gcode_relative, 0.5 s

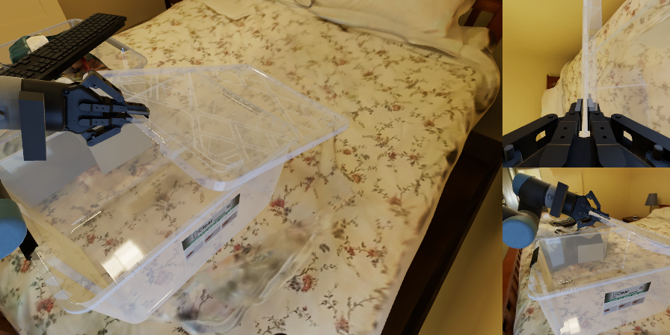R 578 11 368, 81 -41 -42, -45 2 -89, 6. Camera 408 -396 718, 47 40 -79, 65 -76 0

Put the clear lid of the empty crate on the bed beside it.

G91 G1 X3.0 Y-5.7 Z33.2 A-0.2 B-2.5 C0.0 S0.0
